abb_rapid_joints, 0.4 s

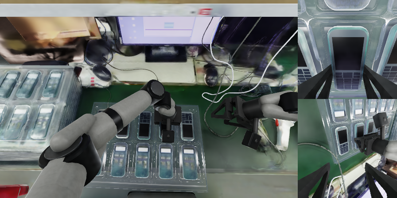R joints -40 63 -45 -100 -47 -56 -27, 414 -158 166, 9 57 -82, 11 81 57, 66. L joints -49 12 -63 -61 -59 -47 -59, 455 15 23, 1 1 -100, 4 100 1, 53. Camera 194 78 700, 48 1 -88, 1 -100 -1
T_ROB_R: MoveAbsJ [-40.3,63.0,-44.9,-100.2,-46.7,-56.3,-26.8], vmax, fine, tool0;
T_ROB_R: g_MoveTo 66.4;
T_ROB_L: MoveAbsJ [-49.4,12.1,-63.3,-61.3,-59.0,-47.2,-58.9], vmax, fine, tool0;
T_ROB_L: g_MoveTo 52.7;

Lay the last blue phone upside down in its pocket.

T_ROB_R: g_MoveTo 66.8;
T_ROB_L: MoveAbsJ [-48.6,11.3,-63.0,-60.2,-60.3,-47.2,-58.2], vmax, fine, tool0;
T_ROB_L: g_MoveTo 64.6;
